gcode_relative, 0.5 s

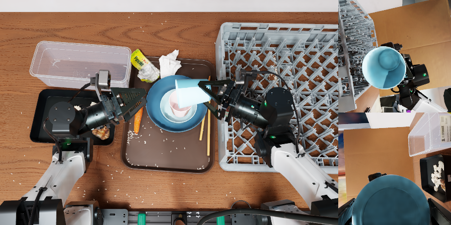R 317 -59 243, 45 89 -10, -9 -6 -99, 63. L 293 98 262, 39 -92 3, -19 -5 98, 97. Camera 16 29 913, 34 0 -94, 0 -100 0

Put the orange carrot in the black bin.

T1 G91 G1 X1.0 Y-61.7 Z-12.8 A-16.1 B-0.7 C-1.7 S22.9
T2 G91 G1 X-4.7 Y8.8 Z-35.7 A15.5 B0.7 C2.6 S56.1
